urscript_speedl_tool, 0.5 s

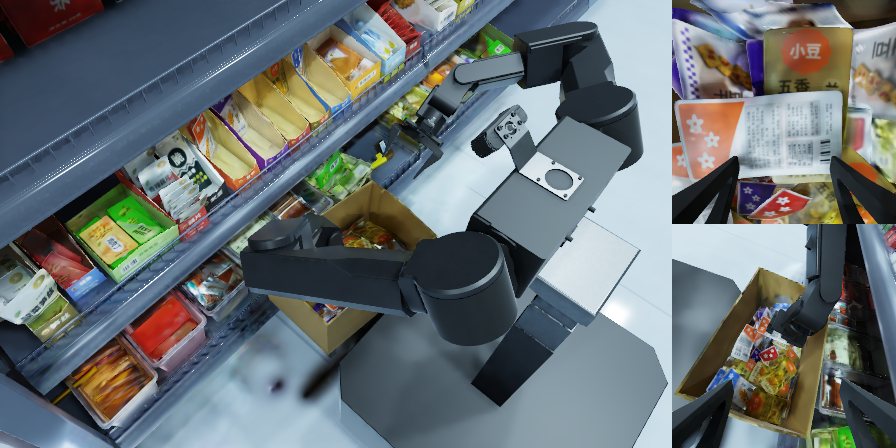R 148 903 776, -56 58 -58, -82 -28 51, 83. L -22 1192 633, 2 97 -23, -66 18 73, 69. Camera 1455, 0 83 56, 100 0 0

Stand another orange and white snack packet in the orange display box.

speedl(in_tool([0.000, 0.000, 0.000, 0.00, 0.00, 0.00]), a=5) # right
rq_move(40) # right
speedl(in_tool([-0.001, 0.001, -0.001, 0.00, 0.00, 0.00]), a=5) # left
rq_move(77) # left
